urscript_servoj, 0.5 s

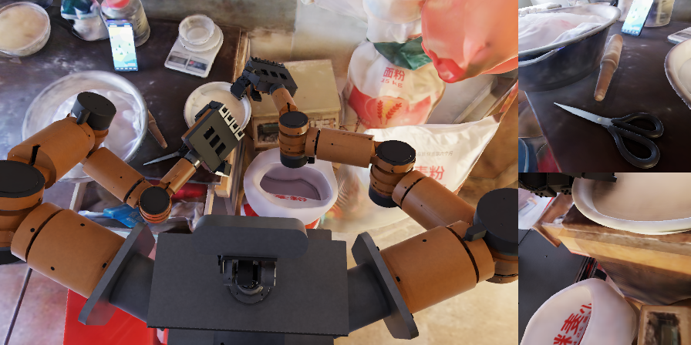R joints 161 -106 11 38 1 -57 -66, 533 67 65, -39 55 -74, -73 31 61, 0, tips -101 -84 138, -86 -97 135, -44 -75 95, -37 -90 43, -18 -109 36. L joints -139 -82 10 101 -138 88 -48, 394 146 76, 40 47 -79, 92 -16 37, 0, tips -103 87 135, -87 97 130, -43 76 98, -36 90 43, -18 109 35. Camera -153 -10 1214, 35 1 -94, 4 -100 1
servoj([2.8062, -1.8433, 0.1880, 0.6641, 0.0123, -1.0016, -1.1556]) # right
rq_move(255) # right
set_thumb([-0.101, -0.084, 0.138]) # right
set_index([-0.086, -0.097, 0.135]) # right
set_middle([-0.044, -0.075, 0.095]) # right
set_ring([-0.037, -0.090, 0.043]) # right
set_little([-0.018, -0.109, 0.036]) # right
servoj([-2.4293, -1.4332, 0.1682, 1.7710, -2.4049, 1.5416, -0.8464]) # left
rq_move(255) # left
set_thumb([-0.103, 0.087, 0.135]) # left
set_index([-0.087, 0.097, 0.130]) # left
set_middle([-0.043, 0.076, 0.098]) # left
set_ring([-0.036, 0.090, 0.043]) # left
set_little([-0.018, 0.109, 0.035]) # left

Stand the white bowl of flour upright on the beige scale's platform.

servoj([2.7988, -1.7913, 0.2223, 0.7282, 0.0138, -1.0472, -1.1808]) # right
set_thumb([-0.100, -0.084, 0.139]) # right
set_middle([-0.044, -0.075, 0.094]) # right
servoj([-2.4792, -1.4166, 0.1366, 1.7415, -2.4636, 1.4440, -0.8656]) # left
set_thumb([-0.103, 0.087, 0.134]) # left
set_index([-0.087, 0.097, 0.131]) # left
set_little([-0.019, 0.109, 0.034]) # left
